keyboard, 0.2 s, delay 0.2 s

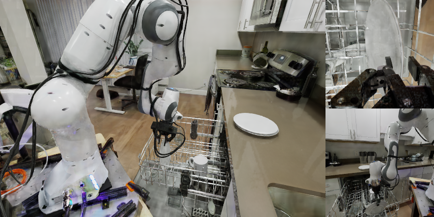R -4 601 756, -16 99 3, -95 -16 25, 27. Camera 451, 0 44 90, 100 0 0

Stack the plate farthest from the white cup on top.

> x1
